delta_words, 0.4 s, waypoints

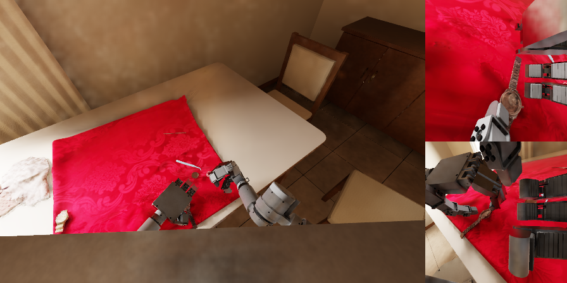R -18 667 334, -94 32 -13, -20 -82 -53, 7, tips -61 -82 123, -59 -93 117, -35 -108 116, -6 -90 64. L -133 741 272, -11 99 7, 16 -5 99, 41, tips -57 84 127, -62 130 122, -40 157 128, -11 105 32. Base. Camera 769, -1 78 62, 100 2 0

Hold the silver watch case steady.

R right 0 tipaway 0 open 2t500499499i500500500m500500500r500500500 L up 3 away 1 tipnear 1 cw 7 tipleft 3 open 13t500497503i498505502m498506501r500500500 B500500500
